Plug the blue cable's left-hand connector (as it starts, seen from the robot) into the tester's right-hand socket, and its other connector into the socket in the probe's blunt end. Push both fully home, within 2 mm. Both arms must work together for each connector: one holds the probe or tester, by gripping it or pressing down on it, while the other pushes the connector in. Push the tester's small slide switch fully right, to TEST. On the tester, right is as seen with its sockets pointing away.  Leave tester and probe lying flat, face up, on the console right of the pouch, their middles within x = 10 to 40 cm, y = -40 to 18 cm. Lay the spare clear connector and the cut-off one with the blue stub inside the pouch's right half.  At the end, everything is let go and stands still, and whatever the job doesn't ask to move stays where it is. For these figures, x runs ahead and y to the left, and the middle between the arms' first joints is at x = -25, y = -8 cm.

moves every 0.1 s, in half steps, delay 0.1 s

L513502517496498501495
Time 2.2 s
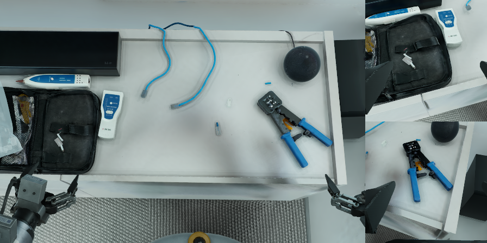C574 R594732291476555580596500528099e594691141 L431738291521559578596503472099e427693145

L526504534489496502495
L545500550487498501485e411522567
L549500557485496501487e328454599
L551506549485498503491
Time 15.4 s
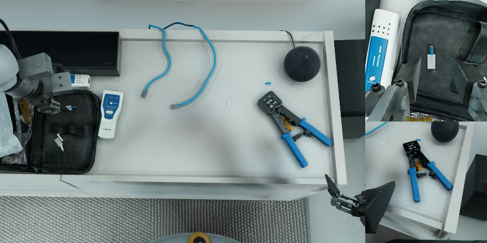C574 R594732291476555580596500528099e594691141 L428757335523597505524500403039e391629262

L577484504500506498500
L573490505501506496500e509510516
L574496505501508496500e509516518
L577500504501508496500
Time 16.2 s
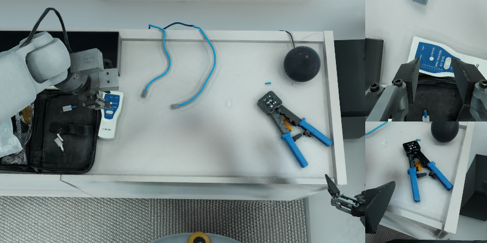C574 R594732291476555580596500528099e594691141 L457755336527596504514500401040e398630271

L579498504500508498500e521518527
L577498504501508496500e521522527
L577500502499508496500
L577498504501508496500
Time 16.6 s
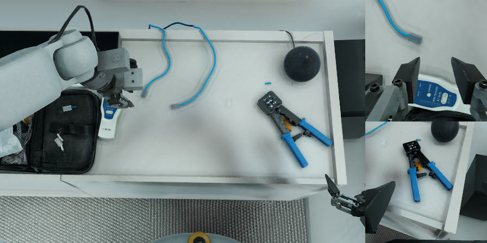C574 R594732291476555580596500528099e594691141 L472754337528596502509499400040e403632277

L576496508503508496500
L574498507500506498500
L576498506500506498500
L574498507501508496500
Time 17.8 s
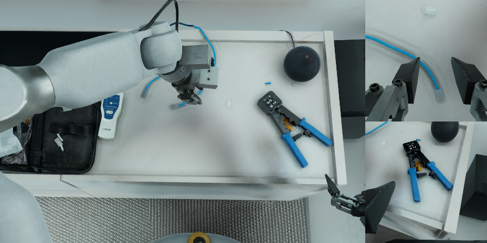C574 R594732291476555580596500528099e594691141 L516754339533594498494500400040e429637294

L546518503
L538512506
L531508506
L525508505
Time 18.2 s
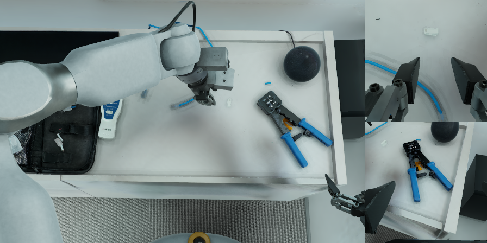C574 R594732291476555580596500528099e594691141 L524757339533594497493500400040e436640297

L522508504
L518508504
L516506503
L514506503
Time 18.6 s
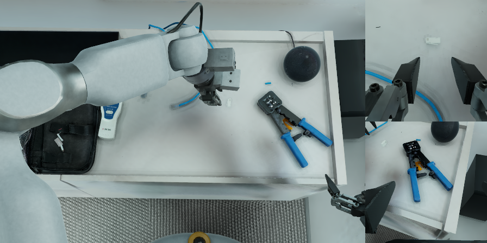C574 R594732291476555580596500528099e594691141 L528759339533594497493500400040e439642298

L514504503
L514504501
L514504503
L510502502
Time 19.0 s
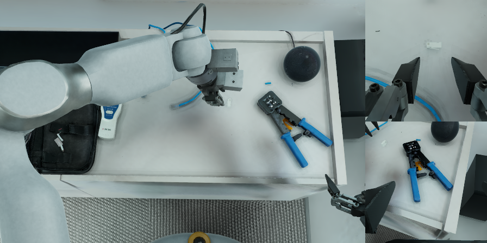C574 R594732291476555580596500528099e594691141 L529760340533594497493500400040e440643298

L506500501
L504498503
L504498501
L504498501
L504498501
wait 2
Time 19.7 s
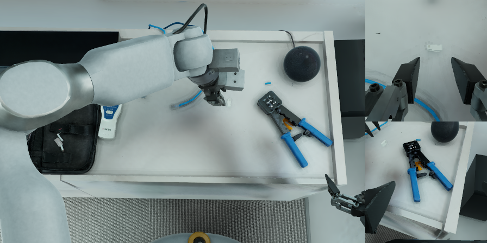C574 R594732291476555580596500528099e594691141 L530761340533594498493500400040e441644299

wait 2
L506516499500494498500
L513532497500484498500
L514542493500484500500
L516538493500488500500
L513530497
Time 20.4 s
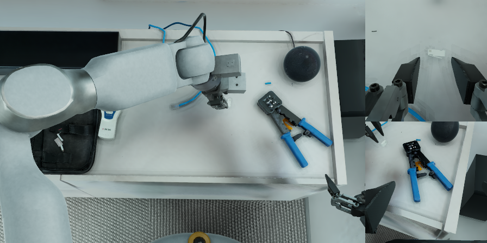C574 R594732291476555580596500528099e594691141 L533767340534594501502501400040e441649299

L508524500
L505512503
L502504502
L500500502500500500461
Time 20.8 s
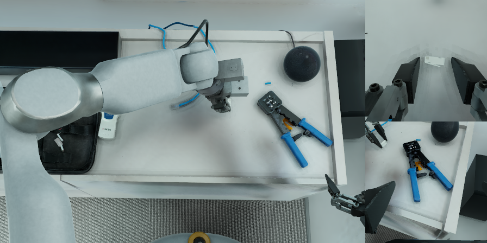C574 R594732291476555580596500528099e594691141 L534770339534594502504500400040e443652299

L500500502500500500461
L500500502500502500472
L500500500500502500481
L498500500500500500481
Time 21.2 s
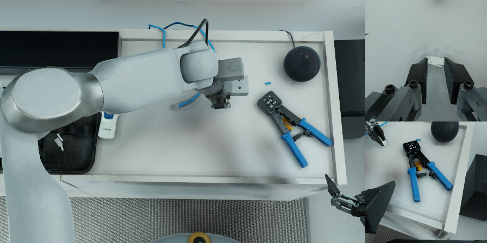C574 R594732291476555580596500528099e594691141 L534770339534594502504500400021e443652299

L498500500500500500481
L498484500
L498468500
L500458500
L504456499e500462498
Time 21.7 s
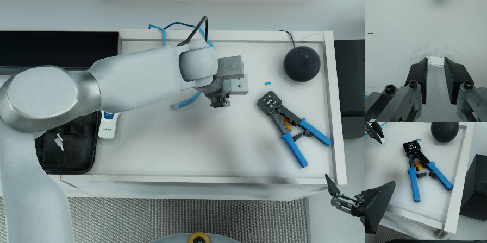C574 R594732291476555580596500528099e594691141 L534767340534594502504500400021e442650299

L504474499e504472499
L500492500
L499502496
hold
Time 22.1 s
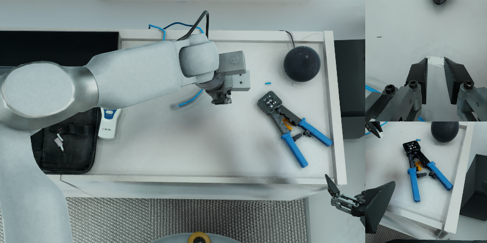C574 R594732291476555580596500528099e594691141 L534762340534594502504501400021e442645299

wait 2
L486484497
L470468498
L449466500502508502490
L436474495501516504490
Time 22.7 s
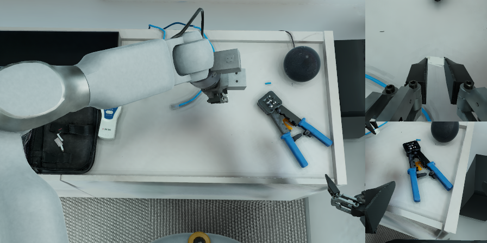C574 R594732291476555580596500528099e594691141 L530758339534594502503501400021e438642298

L434478495501516504490
L431488498503518505490
L429496496503522507490
L424502494503524507490
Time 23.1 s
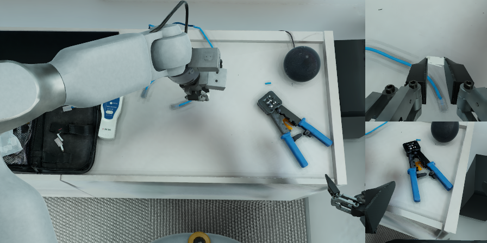C574 R594732291476555580596500528099e594691141 L517755339531595499490502401021e432635295

L425500497505524507490
L423500496503524507490
L427498495503524507490
L425500499503522507490e461498482
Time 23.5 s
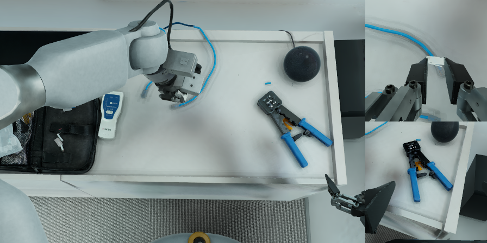C574 R594732291476555580596500528099e594691141 L502755338527596496472504404021e426631292

L426500495503524507490e459502481
L429500496503522505490
L432498494503524505490
L425500497503524505490
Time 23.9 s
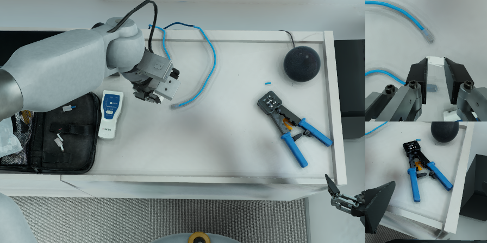C574 R594732291476555580596500528099e594691141 L487755337522597494455504411021e419630288

L425500497503524507490
L425500497503522507490
L427498497503524507490e462506476
L425500497503524507490e458510475
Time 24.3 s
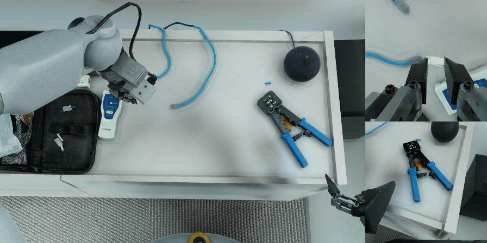C574 R594732291476555580596500528099e594691141 L471755336516598493440504420021e414628284

L431500496503522505490
L429500498503522505490
L425500497503524505490
L425500497503524507490
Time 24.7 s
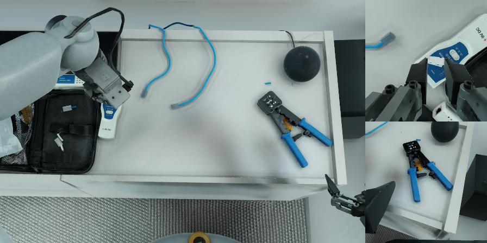C574 R594732291476555580596500528099e594691141 L457755335511599492427503432021e407629279

L427498499505522507490
L429498500505522505490e461514470
L431516498503520505490e462526474
L439532498502516502490
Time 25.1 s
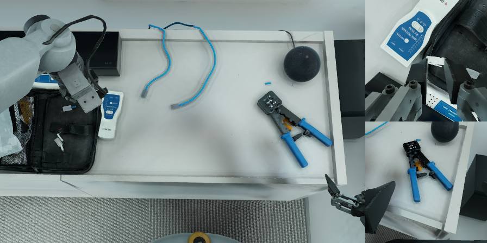C574 R594732291476555580596500528099e594691141 L441756335505600494416501446021e401630275

L464526499502510502490
L475534501
L485548501
L488538498
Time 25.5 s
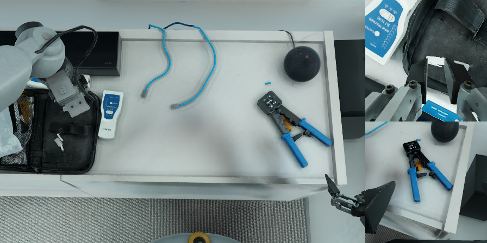C574 R594732291476555580596500528099e594691141 L434762335503600495413500451021e399634273

L492526498e498522502
L499524504e497524504
L498518502
L499504504
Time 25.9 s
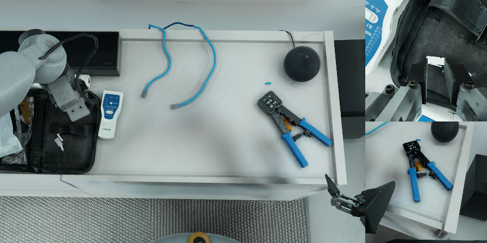C574 R594732291476555580596500528099e594691141 L433768334503600494413500451021e399638274

L499500504500500498514
L499500504500500498513
L499500504500500500511
hold
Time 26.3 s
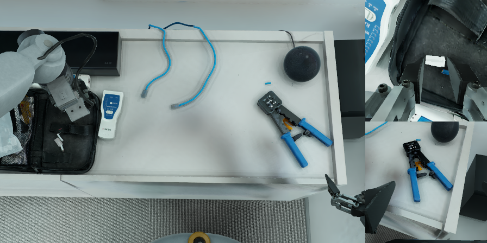C574 R594732291476555580596500528099e594691141 L433768334504600494413500451031e399638274

hold
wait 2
L500482500500500500506
L500464500500500500506
L502452500
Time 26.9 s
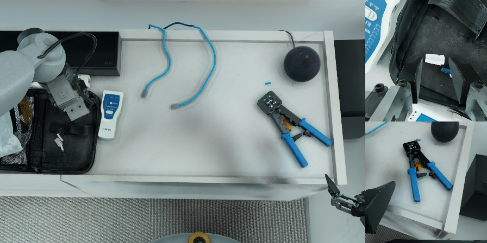C574 R594732291476555580596500528099e594691141 L433766335503600494413500451035e398638274

L502454500
L502472498
L502490500
hold
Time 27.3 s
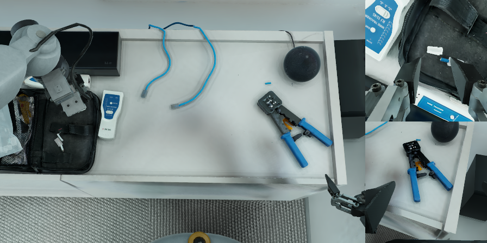C574 R594732291476555580596500528099e595691141 L433759335503600494413500451037e397634272

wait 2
R478504510500494500494 L506496499502502500500
R456508517500490500494 L512492502504506501500
R439510526498486500485 L517490506508508500500
R431512529498484500488e558506534 L521488508509510498500
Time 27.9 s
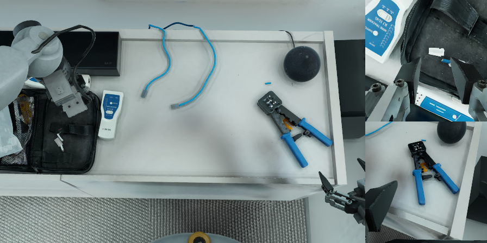C574 R589733293473555579595500532093e598692144 L434759335503600496411500454037e397634271

R426510530500484500492e565506540 L521488506509510498500
R450508516500488502500 L515492505504506499500
R450508516500490502489 L519492506504508499485
R441512520498488500489 L525490509507512497485
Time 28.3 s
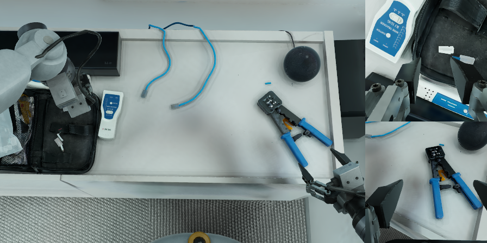C574 R577735298466556576591500541082e608694150 L437757336503600500409503459036e396633270

R428512524498484500492e556514554 L531488510509514496489
R451508519500490500500e551500541 L519492506507508497500
R450512514498490500491 L520494504505508495500
R437514518498488500491 L525496509505512495500
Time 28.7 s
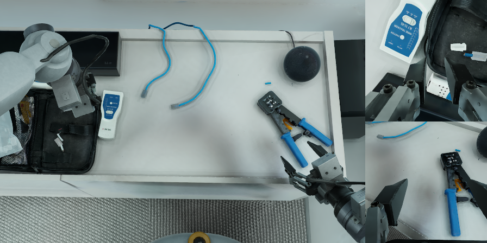C574 R566737302461557572588500548072e616696159 L441756338505600505406507466024e396633270

R428512522500486500494 L531494510506514493500
R450510514500492500500e535506546 L521498506503510495500
R451512512500492500492e537504548 L520500504503510495500
R436514513500490500492 L523502507503512495500
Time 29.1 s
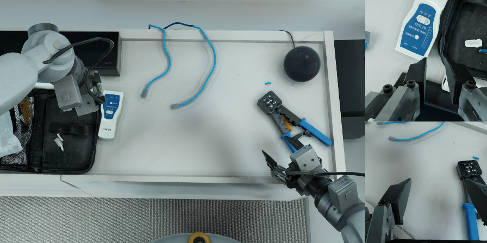C574 R555739305456557570584500554064e621701169 L446755340510599507404511474024e396633270

R427514518498488500494 L529500508504512493500
R449510512498492500500e520514553 L521500508503508495500
R451508512500494500494e520510551 L519502508501508494500
R438514512500492500494 L523502509502512492500
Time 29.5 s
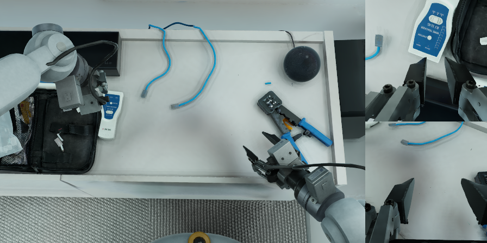C574 R543741308452557566581500559057e623705179 L450755341514599508403516481024e396634271

R424516513500490502495 L527502510502512490500
R449512510500494500500 L519502508501508494500
R449512508500494500494e506514550 L519502508503508495500e512492511
R438514512500494500495e504518562 L525502509504512493500e514490513
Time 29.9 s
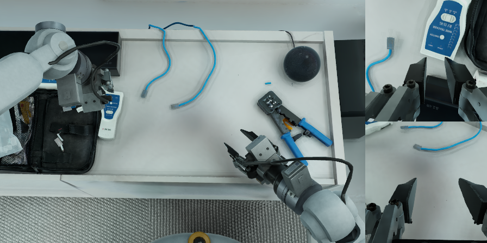C574 R532744310449557564578500562051e622711188 L455755342520598508403521488024e397635272

R426516511500490500500 L523502509502512492500
R448512506498494500500 L513502507501508496500
R450512506498494500495e504508558 L515504507501508494500
R439514510500492500495 L525502509502512492500
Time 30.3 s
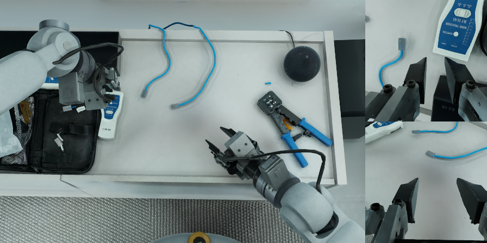C574 R520746312446557562575500566047e622714200 L459756344525596508403526496024e399635274

R427516509500492500500 L527502510502512492500e521490519
R450514506e500504559 L519500508503508495500e523480517
R448512506500494500487 L512502511503508496500
R439516510500492498488 L518504510501510494500
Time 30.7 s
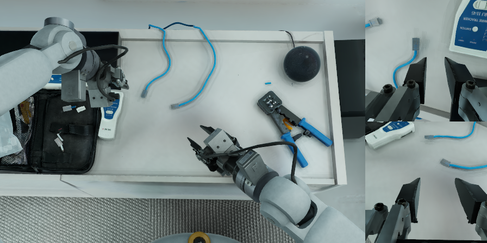C574 R508748314443557560573500569041e620716212 L464756345531595507405531504024e402634276

R426516511500492500491e471516570 L527506510502514492500
R451512508 L519502508501508494500e523486517
R452512506500494500500 L517508508496506497500e539480527
R447514508e477506550 L514512509496506499500
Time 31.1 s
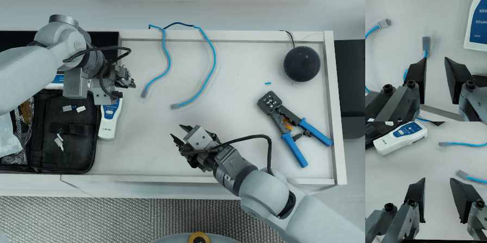C574 R497751316441557557570500572031e616719222 L469757347536593505407535511024e405634280

R447512508500494500500e480502557 L512514511496506499500
R458510508500494498500 L511512506e538490524
R466508505 L509508506498504500500e540482523
R473508505e494492540 L503506505498502502500
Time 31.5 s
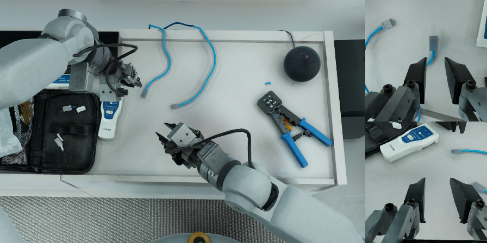C574 R488752317439557555567500574031e612720231 L472759348537593501408537513024e412633284

R479508504500498500500e505484546 L499508506498500502500
R485506505 L501506504498500502500
R487506501 L502506500e539482518
R487504501500498500500e504486531 L504504501498502500500e547474520
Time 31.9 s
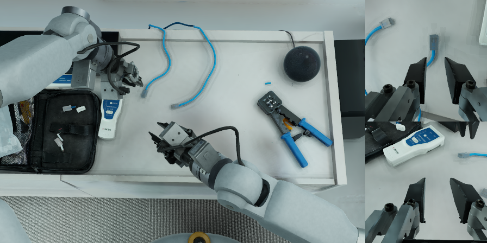C574 R483754318439557555567500575031e611719237 L473760348537593499408537513024e417632287

R487502503e508480540 L497504504
R491504506 L495504505498500502500
R489504502 L502504502e532490513
R492502500e506482530 L502504500e536484514
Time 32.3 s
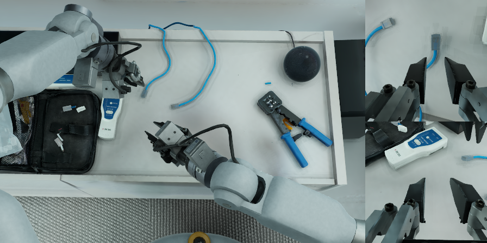C574 R481754318438557554566500575031e611716242 L474761349537593497408537513024e423629289

Re508482528 L495500503
L493498505
hold
hold
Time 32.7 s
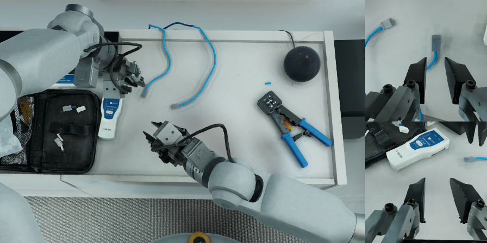C574 R480754318438557554566500575031e612715245 L474761349537593497408537513024e428627291

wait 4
L506514499496504509500
L511528498490510516500
L517536495489510516500
L502534500491508514500
L492522500496504509500
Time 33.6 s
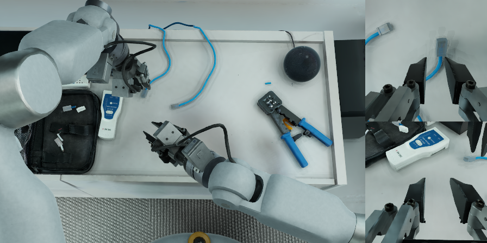C574 R480754319438557554566500575031e612715245 L477766348529595490406530516024e443628296

L492518500497502505500e551512509
L496518497495500503500
L501514496
L496506499
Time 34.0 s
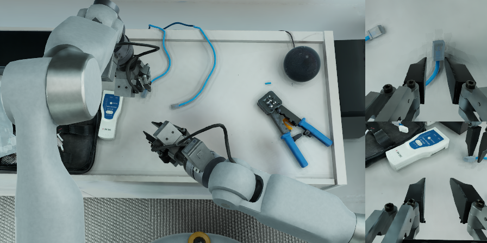C574 R480754319438557554566500575031e612715245 L477769348525596487405527517024e457630298

L496502499
L501502496
L501502496
L501502496498500500477
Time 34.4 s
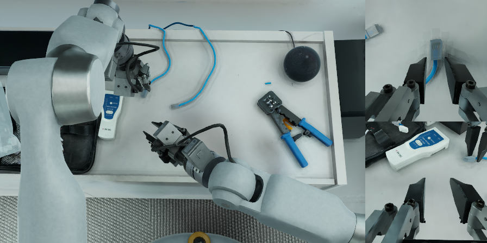C574 R480754319438557554566500575031e612715245 L477769349525596487405527517024e458630299

L501502496498500500477
L498502500500500500487
L498500500500500500490
L500500500500500500490
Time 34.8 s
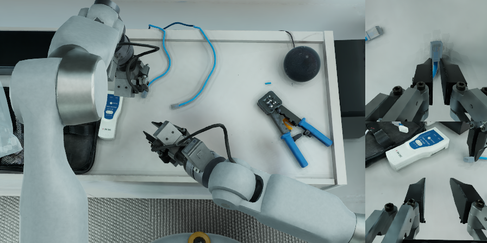C574 R480754319438557554566500575031e612715245 L477770348525596486405527517012e459630298

L500500500500500500490
L497488504508498500490
L494474507515496497490
L494478501509498498490e459468490
L495494495e462490494
